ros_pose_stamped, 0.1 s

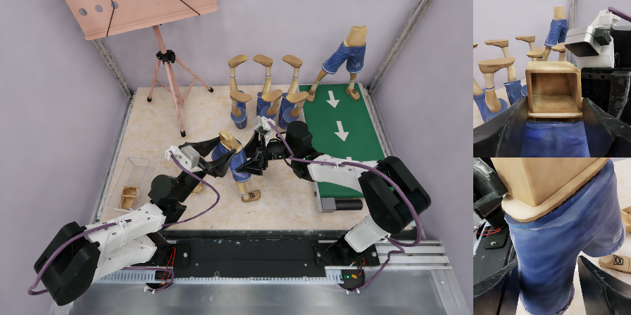R 247 36 197, -6 100 -2, 96 5 -29, 59. L 253 75 283, 65 -65 39, -71 -70 1, 55. Camera -117 19 860, 50 3 -87, 0 -100 -4
right_pose: {position: {x: 0.2466, y: 0.0361, z: 0.1973}, orientation: {x: -0.561, y: -0.443, z: -0.400, w: 0.573}}
right_gripper: {position: 0.0587}
left_pose: {position: {x: 0.2535, y: 0.0747, z: 0.2833}, orientation: {x: 0.512, y: -0.208, z: 0.767, w: 0.325}}
left_gripper: {position: 0.0548}

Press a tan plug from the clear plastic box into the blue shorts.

right_pose: {position: {x: 0.2482, y: 0.0354, z: 0.1955}, orientation: {x: -0.564, y: -0.442, z: -0.402, w: 0.570}}
right_gripper: {position: 0.0181}
left_pose: {position: {x: 0.2558, y: 0.0724, z: 0.2519}, orientation: {x: 0.547, y: -0.220, z: 0.743, w: 0.316}}
left_gripper: {position: 0.0143}
